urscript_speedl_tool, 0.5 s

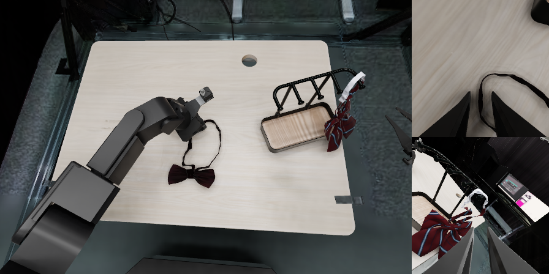R 360 494 244, -50 6 86, 66 -62 43, 20. L -63 648 315, 43 86 27, 53 0 -85, 33. Camera 666, -6 92 39, 100 7 0

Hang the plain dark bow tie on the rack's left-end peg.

speedl(in_tool([0.000, 0.000, 0.000, 0.00, 0.00, 0.00]), a=5) # right
rq_move(200) # right
speedl(in_tool([0.012, -0.009, -0.003, 0.01, 0.04, 0.00]), a=5) # left
rq_move(255) # left
